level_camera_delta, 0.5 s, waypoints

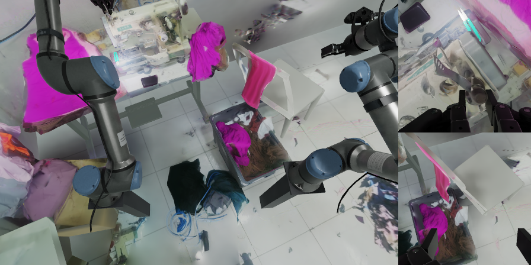R 512 685 663, -3 88 47, 100 -1 8, 88. L -460 728 1011, -2 99 10, -97 -4 24, 25. Camera 1093, -2 90 44, 100 2 0

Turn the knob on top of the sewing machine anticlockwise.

L499500500500487499475
